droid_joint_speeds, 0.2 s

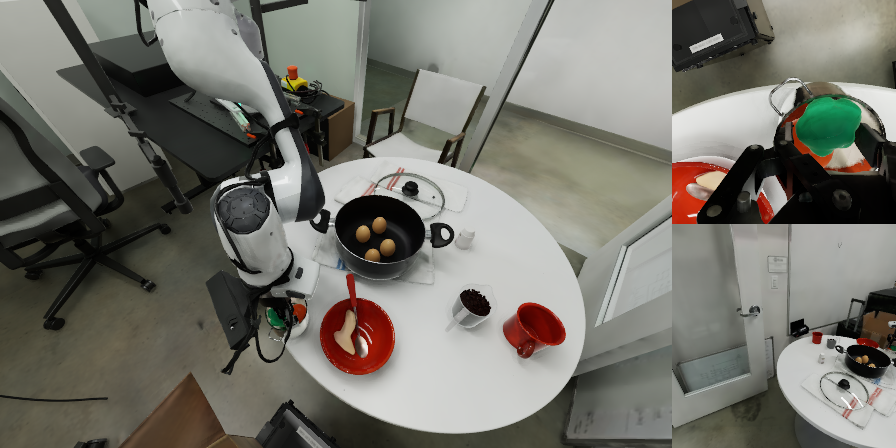R joints -46 70 8 -76 -12 145 -105, 542 -435 57, 0 1 -100, -95 32 0, 56. Camera 775 -556 631, -40 53 -75, 79 61 1

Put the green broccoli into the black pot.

[-0.01, 0.00, 0.01, 0.00, 0.02, -0.03, 0.01, 0.38]
